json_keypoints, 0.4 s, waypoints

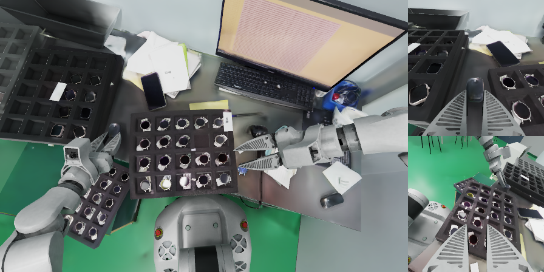R 441 -113 191, 3 70 -72, 93 25 28, 39. L 568 322 64, 76 -9 -64, -11 -99 0, 34. Base. Head -16 52. Camera 354 32 705, 29 -7 -95, -7 -100 5
{"right": {"points": [437.8, -197.2, 276.4, 413.7, -120.9, 182.3, 468.3, -106.0, 198.9]}, "left": {"points": [476.7, 332.6, 140.7, 565.1, 295.6, 63.7, 571.2, 348.8, 63.8]}, "base": [0.0, 0.0, 0.000], "head": [-0.287, 0.910]}

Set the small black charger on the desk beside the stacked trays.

{"right": {"points": [437.9, -196.7, 276.6, 413.5, -120.6, 182.3, 467.8, -105.7, 198.5]}, "left": {"points": [471.9, 334.1, 121.0, 561.4, 300.3, 44.9, 567.3, 346.9, 45.6]}, "base": [-0.2, 0.0, 0.000], "head": [-0.287, 0.909]}
